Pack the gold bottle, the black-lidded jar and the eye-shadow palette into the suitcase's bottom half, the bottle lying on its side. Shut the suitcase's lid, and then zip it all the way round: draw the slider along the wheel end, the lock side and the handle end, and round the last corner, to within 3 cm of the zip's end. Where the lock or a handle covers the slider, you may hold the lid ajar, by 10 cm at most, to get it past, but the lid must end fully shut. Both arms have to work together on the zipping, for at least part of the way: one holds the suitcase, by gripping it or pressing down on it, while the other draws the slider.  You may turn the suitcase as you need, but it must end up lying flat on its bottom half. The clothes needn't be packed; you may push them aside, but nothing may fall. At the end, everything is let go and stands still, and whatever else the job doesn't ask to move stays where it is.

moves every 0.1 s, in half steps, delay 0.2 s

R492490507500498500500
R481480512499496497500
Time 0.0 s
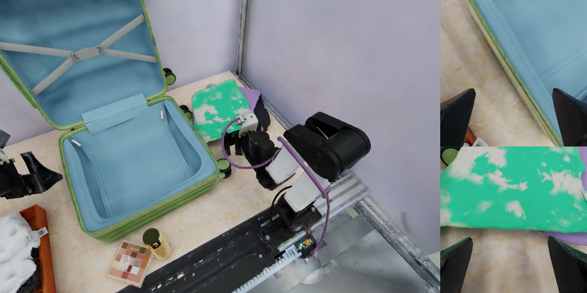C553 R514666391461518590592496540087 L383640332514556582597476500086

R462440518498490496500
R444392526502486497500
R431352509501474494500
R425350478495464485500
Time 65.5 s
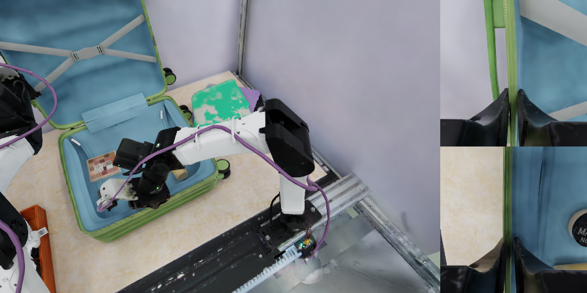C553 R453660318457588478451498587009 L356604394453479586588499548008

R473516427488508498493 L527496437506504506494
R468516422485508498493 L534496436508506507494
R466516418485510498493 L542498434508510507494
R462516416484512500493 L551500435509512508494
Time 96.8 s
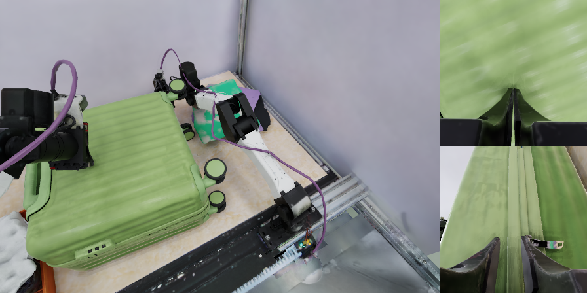C553 R435650407412499453499600500026 L421623333499579562600500501000

R495540485495496497500 L500532491488500500500
R494540487494496494500 L500532491488500500500
R494540487492496493500 L500532491488500500500
R494540487492496493500 L500532491488500500500
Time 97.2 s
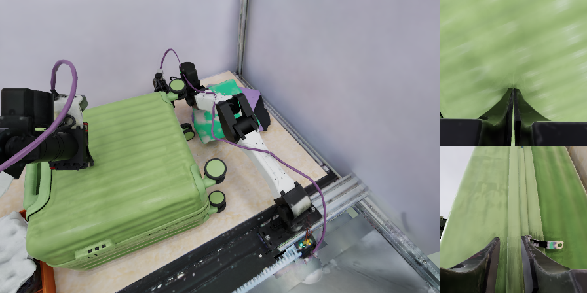C553 R435650407412499453498600501026 L421623334499579562600500501000

R494540487494498494500 L500532491488500500500
R500500500500500500500 L500532491488500500500
L500532491488500500500
L500532491488500500500
L500532491488500500500
L500532491488500500500
L500532491488500500500
L500532491488500500500
L500532491488500500500
L500532491488500500500
R501500503 L500532491488500500500
R503500506 L500532491488500500500
R510498515 L500532491488500500500
R516500521496498495500 L500532491488500500500
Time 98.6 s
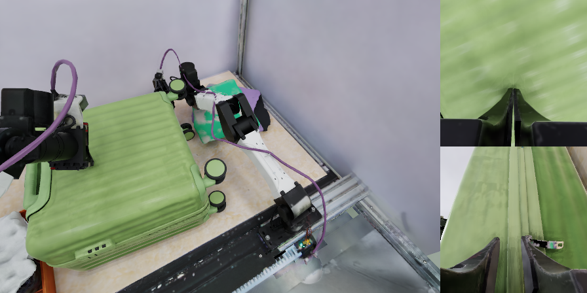C553 R435650407412499453498600501026 L421623334499579562600500501000

R523500525492498493500 L500532491488500500500
R530502528492498493500 L500532491488500500500
R529502526494500494500 L500532491488500500500
R526500524 L500532491488500500500
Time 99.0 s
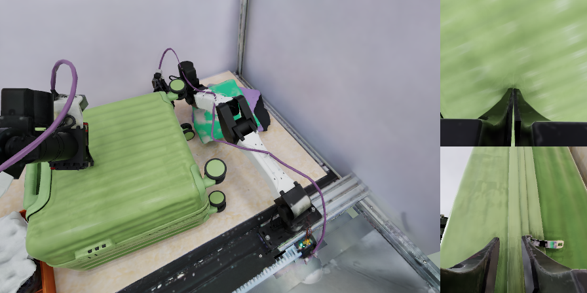C553 R435650408413499451499600499027 L421623334499579562600500501000

R525500521 L500532491488500500500
R521496519 L500532491488500500500
R518472513 L500532491488500500500
R513446510509500508500 L500532491488500500500
